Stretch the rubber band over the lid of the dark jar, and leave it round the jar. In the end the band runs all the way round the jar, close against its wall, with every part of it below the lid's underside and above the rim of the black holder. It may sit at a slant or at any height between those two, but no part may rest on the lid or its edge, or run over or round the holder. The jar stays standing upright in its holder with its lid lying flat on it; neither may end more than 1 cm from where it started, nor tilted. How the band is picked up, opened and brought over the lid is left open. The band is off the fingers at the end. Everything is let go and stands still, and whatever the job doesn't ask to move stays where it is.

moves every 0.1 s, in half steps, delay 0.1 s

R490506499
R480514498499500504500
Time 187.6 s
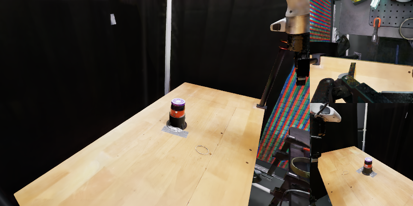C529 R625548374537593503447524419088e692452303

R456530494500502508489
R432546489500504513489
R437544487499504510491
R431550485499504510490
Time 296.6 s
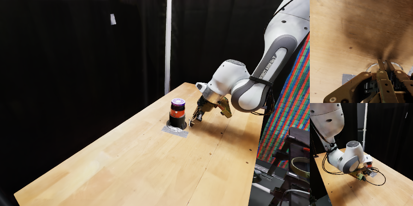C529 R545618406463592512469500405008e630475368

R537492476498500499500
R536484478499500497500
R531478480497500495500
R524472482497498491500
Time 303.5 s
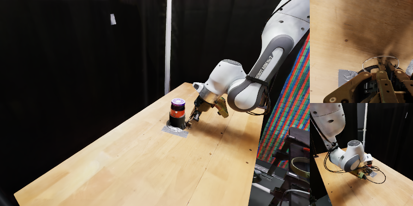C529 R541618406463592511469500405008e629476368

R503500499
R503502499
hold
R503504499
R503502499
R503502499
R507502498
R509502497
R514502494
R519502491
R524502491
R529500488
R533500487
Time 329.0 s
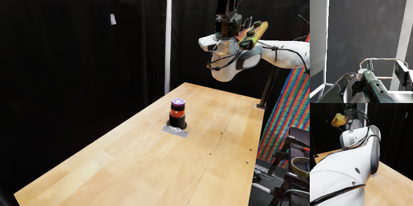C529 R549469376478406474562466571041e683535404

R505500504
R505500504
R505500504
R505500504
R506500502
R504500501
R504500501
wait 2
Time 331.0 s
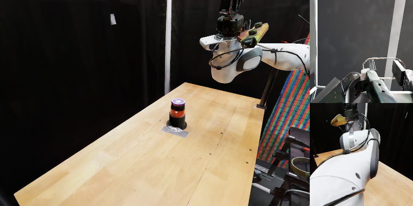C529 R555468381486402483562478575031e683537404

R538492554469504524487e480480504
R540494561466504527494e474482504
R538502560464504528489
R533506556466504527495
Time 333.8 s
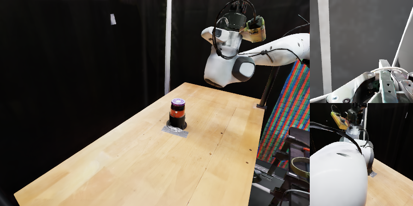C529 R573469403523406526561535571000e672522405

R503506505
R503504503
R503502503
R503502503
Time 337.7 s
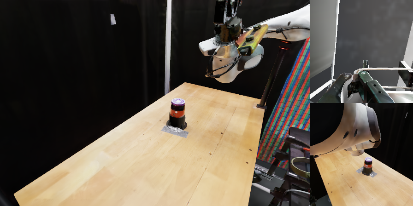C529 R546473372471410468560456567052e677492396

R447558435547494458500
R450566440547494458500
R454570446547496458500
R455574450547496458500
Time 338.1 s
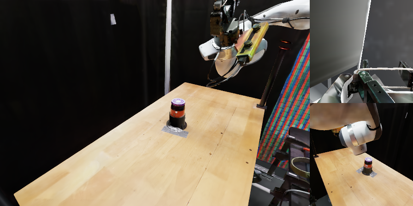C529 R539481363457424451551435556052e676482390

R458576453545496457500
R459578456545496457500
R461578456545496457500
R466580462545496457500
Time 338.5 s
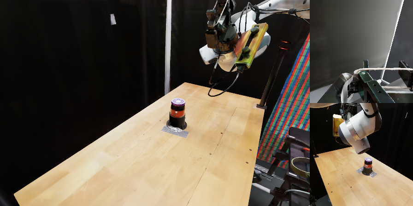C529 R534491357446443438539418542052e674473383

R470582468545496457500
R477586474543496457500
R479586479543498457500
R486562485532498466500e466442416
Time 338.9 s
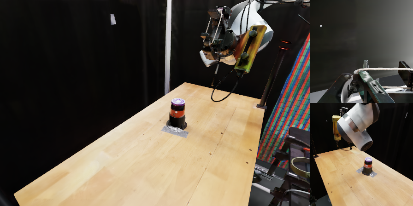C529 R530503353439465429524406525052e671466375

R487558488531498468500
R488556490529498469500
R488556492528498471500
R489540495520500477500
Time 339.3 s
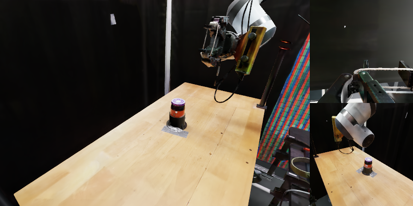C529 R529512351436483425513402512052e668460368

R490534497517500478500
R490530497517500480500
R492530498515500479500
R490526499514500481500
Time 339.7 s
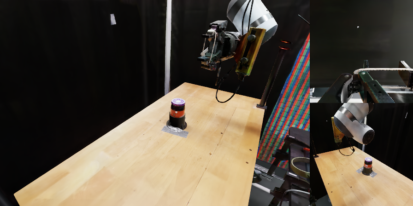C529 R529517350435494424506400503052e666458363

R490524497514500481500
R492516500511500485500
R490516497511500485500
R490518497511500485500
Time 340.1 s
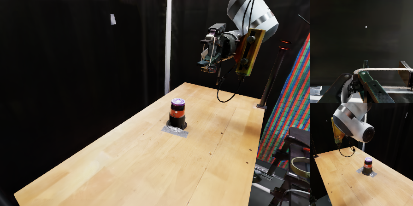C529 R529520350435500424502400499052e665457360

R490514497509500486500
R490508497506500487500
R490504497505500491500
R490502497503500490500
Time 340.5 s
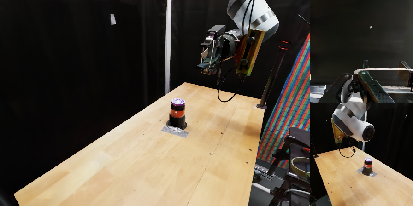C529 R529522350435503424500400496052e664456359

R490500497503500490500
R490500497502500492500
R490498497504498493500
R492496500
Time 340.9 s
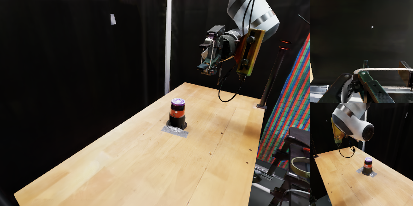C529 R528523350435505424497400496052e663455358

R491494501
R494494505
R498496506
R501498504
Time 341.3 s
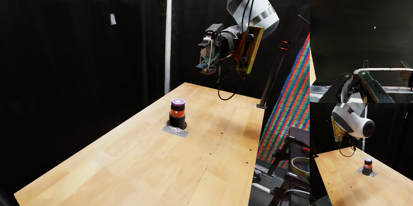C529 R527522349436508424495400494052e662455356

R503500505
hold
hold
hold
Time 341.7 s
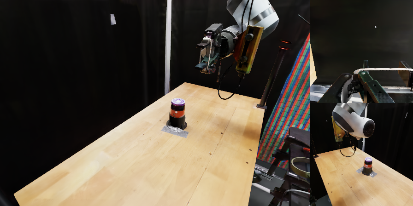C529 R527522350435508424495400494052e662455356

R501498496
R501496496
R501496498
hold
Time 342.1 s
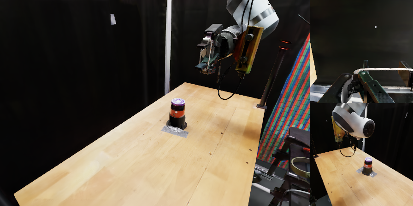C529 R527522350436508424495400494052e662455356

hold
hold
hold
hold
R502506501501502498500
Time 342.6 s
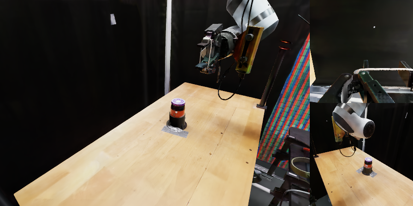C529 R527522350436507424495400495052e663455357

R504512501502502494500
R505530506507504483500
R508546509511504472500
R512566514514508461500
R514580517519510452500
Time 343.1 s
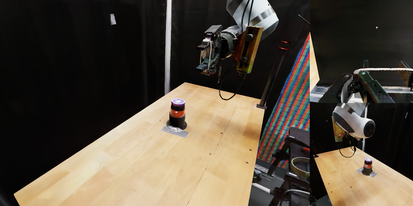C529 R528525350436512424489401494052e662455355

R515590519523510446500
R517596518524512443500
R521596521524514443500
R522592524522516444500
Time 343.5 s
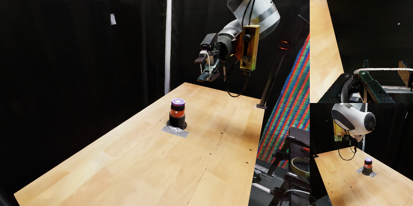C529 R530534352439530427469406488052e660453350

R525588529522518444500
R528584532519522445500
R529578534519524445500
R531576535519526447500
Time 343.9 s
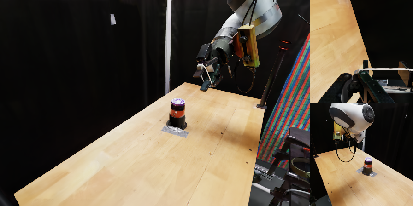C529 R532544356444549434446417483052e657452344

R530572539519526447500
R529568541519528447500
R520558550516530450500
R510548555514534454500
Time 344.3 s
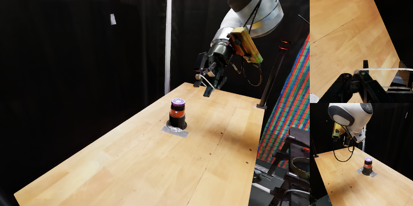C529 R536553362454569445424437485052e655451341

R497532564513536460500e499508531
R483520566509538463500
R476512570509540465505
R472510571508540467505
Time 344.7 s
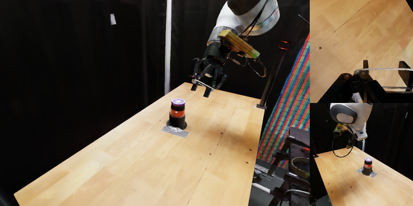C529 R537558370461581457412454492052e655452344

R470510570508540469505
R470510570506540468500
R468510570506540468500
R466510567506540468500
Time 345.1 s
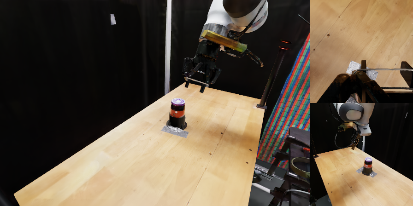C529 R534560383471591471404472509058e652455352

R468516561505540470506
R472520556505540470506
R474528550506542473510
R474536544508542475506
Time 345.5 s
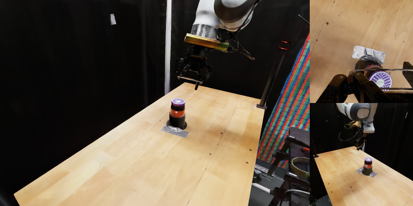C529 R531562392479596480404484524064e648459358

R475542540509542478511
R475544538511544478506
R480530523507532485505
R481528521505530485506
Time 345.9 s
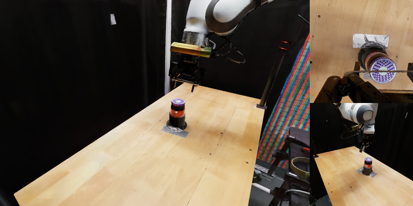C529 R528569400487599491410492544075e641464362

R485524521504528487506
R487524523506528487500
R487516515503520490500
R488516511503516490505
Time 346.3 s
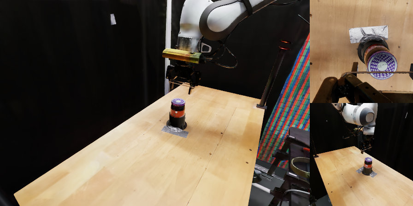C529 R527573403493600496416496554081e637467363

R489512509500516492505
R489512509502516492500
R489514507502516492500
R490512505502512492500
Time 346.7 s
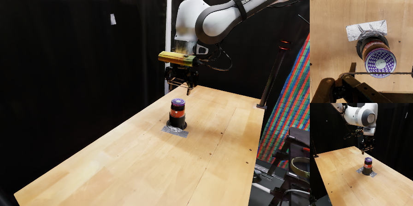C529 R526575405496600499419497559086e634470364

R491512503500512494500
R490510505500512494500
R493508502499510496500
R494504500499508496500
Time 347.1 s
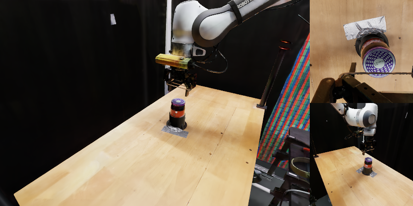C529 R525577407498600500422498563086e632471365

R495502496
R497500495
R498498493
R498498493
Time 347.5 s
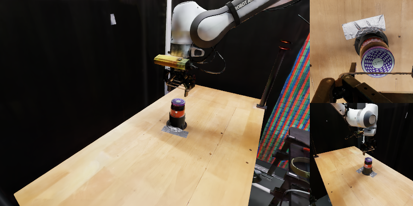C529 R525577407499600501423499564086e631472365

R497500495
R497500495
hold
hold
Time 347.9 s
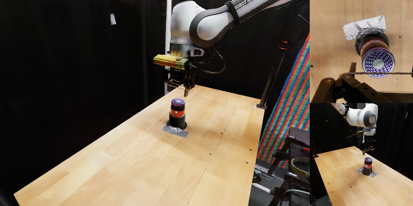C529 R525577407500600501424500565086e631473365

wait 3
R501504498503500499500
R501508498505500497500
R503522499512498489500
R503534499520498483500
R501546498528498477500
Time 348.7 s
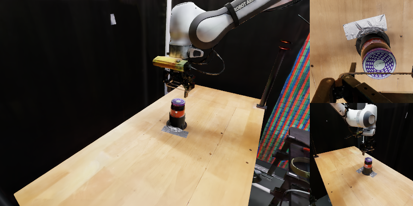C529 R525578406503600503424500565086e629473364

R498554499531500474500
R497558501531500474500
R497560503531500476500
R496558507527500479500
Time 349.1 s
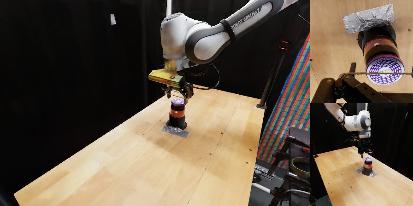C529 R526586405516597518424501565086e623477362

R495554509522500484500
R496550511517500486500
R496546513514498490500
R500540515511498493500
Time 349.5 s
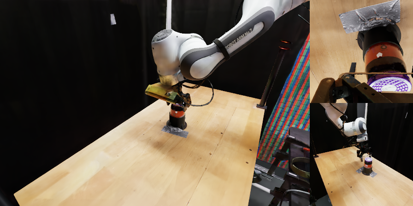C529 R526594405525593528424501565086e616483360

R502534515508498496500
R507522519502498501500
R510514520497498503500
R514508523494498506500
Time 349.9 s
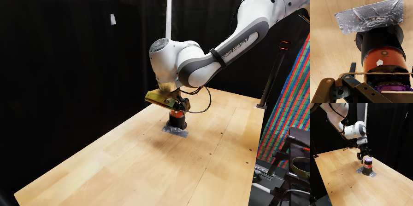C529 R526599407527591531424500565086e614486360

R514508523491498510500
R517508520489496509500
R519508514486496510500
R522508511484494512500
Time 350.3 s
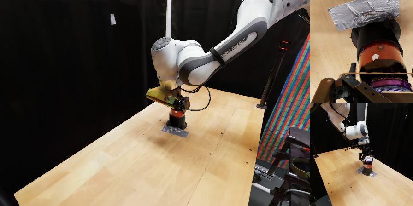C529 R527599410525592530426499567086e615486362

R523506507484492510500
R525504508487492508500
R527502508489492507500
R525502506492492506500
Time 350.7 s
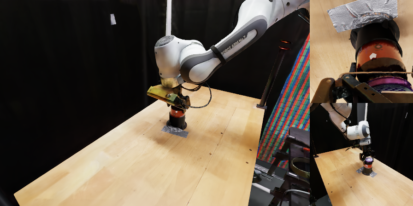C529 R527599411522594525426499567086e617485364

R525502506492492504500
R525502508495492503500
R525502508495492503500
R525502508495492503500
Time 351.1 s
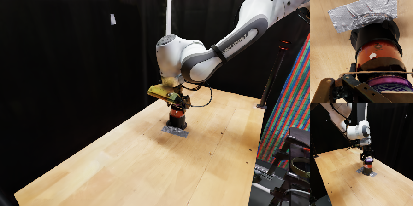C529 R527599411521595524426499567086e618485364

R525502506495494503500
R525502506495494503500
R525504506495494503500
R524504505495494503500
R524504505495494503500
R524504505495494503500
R527504506492494504500
R529504509492494506500
R537502516486492510500
R543502522483492514500
R555502532481492515500
R563502541481494515500
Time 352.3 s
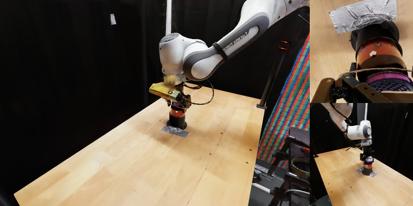C529 R528599412517597519426500567086e620484366

R563502541483494514500
R558502535486494512500
R551502531491492510500
R548502528491492510500
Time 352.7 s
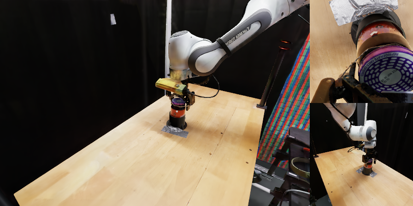C529 R532600416510599510426500567086e626482370

R547502525491494510500
R545500524491494510500
R541500523490494512500
R540504521488494513500
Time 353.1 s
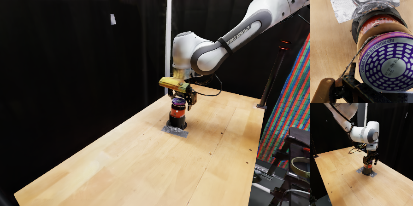C529 R534601418506600505425501566086e628481372

R536504518490494512500
R534506517493496510500
R532504518496496507500
R533502516496496505500
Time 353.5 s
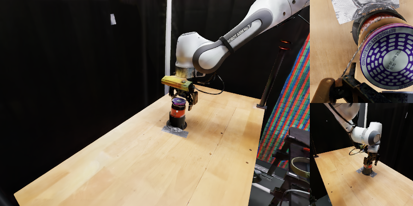C529 R534602418502600501425501566086e630481374

R532502518499496504500
R531502520
R533502521
R533502521
R533502521
R533502521
R533500521
R533500521
R533500521
R533500521
R533500521
R533500521
R533500521496496505500
R533500521494496506500
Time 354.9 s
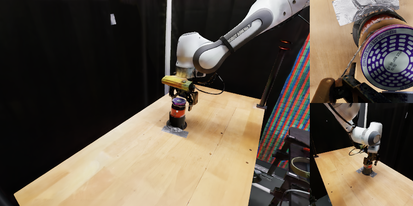C529 R534602417501600500425501566086e631481375

R531500520485494514491
R529500522479496521491
R529500522472496529483
R528500524468496534491
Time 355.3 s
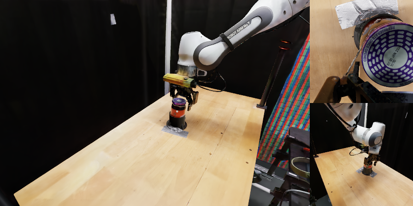C529 R534601417495599491425502566076e634481377

R526500523466496535482
R524500522465496537490
R521502519465498539482
R519502519465498539491
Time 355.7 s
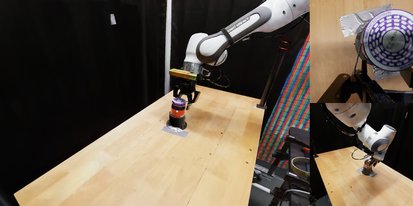C529 R534600416479594472424503565056e642485384

R519500519465500539482
R517498518465500539490
R514496517463498539480
R512494514463498539488
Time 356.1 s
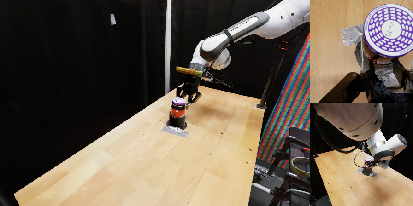C529 R535600417463582456425502566036e650491392

R510492514462498541478
R510490507460498540488
R510488509462498541481
R507484511463498539491
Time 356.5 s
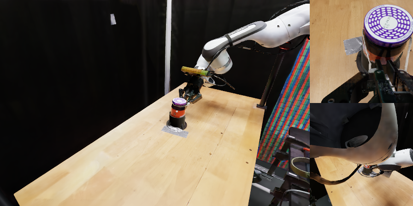C529 R535599417451564441424503565014e657502399

R505480516467500538491
R505474523470502535500
R506470527473502533500
R511468533475504532500
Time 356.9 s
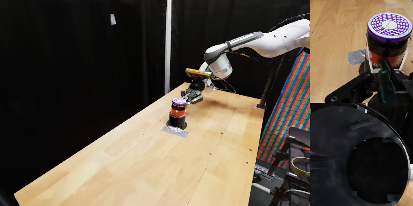C529 R536597416443542429423504564004e662514403

R512470535478504529500
R514472536481504528500
R513476533485504522497
R509478530490504520497
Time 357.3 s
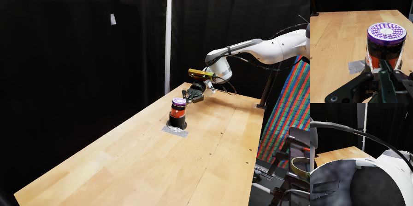C529 R537595417440529425423503564004e664521404

R506482527496504513497
R504484522499504510500e504500499
R500480515501504509500
R499480510502502507500
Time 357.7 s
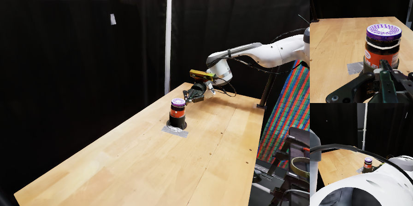C529 R538595420438523425423503564001e665525404

R501484509503502505500
R502486507
R505490506
R506492502
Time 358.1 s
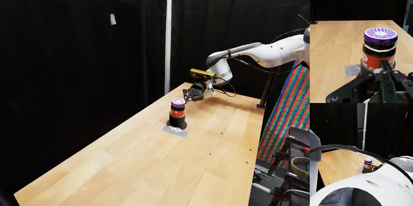C529 R538593421436521426424501565001e665525404

R506496500
R505498497
R506502495
R504504495
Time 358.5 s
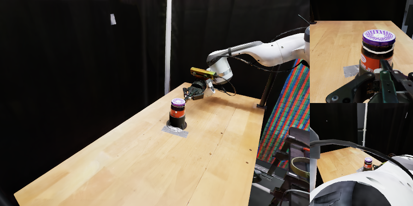C529 R538592422436521426424500565001e665524404

R504506493
R502504494
R501502496
hold
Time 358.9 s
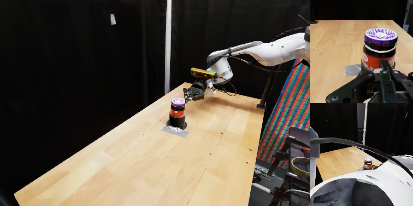C529 R538592421437522426424501565001e665524404

hold
hold
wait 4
R499496504503500499514
R499490504505500497506
